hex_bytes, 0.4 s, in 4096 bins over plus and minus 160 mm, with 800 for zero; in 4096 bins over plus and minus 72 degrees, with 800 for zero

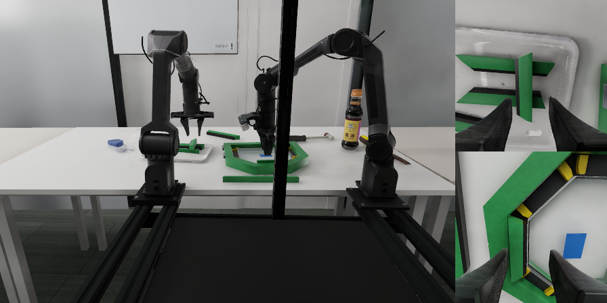R 128 312 943, 5 100 8, -5 -8 100, 44. L -134 300 1122, 2 100 10, 100 -2 -6, 38. Camera 386, 0 32 95, 100 1 0

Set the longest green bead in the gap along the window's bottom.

A324B27D08367CA8308E57EC81A8077FF8028059C2
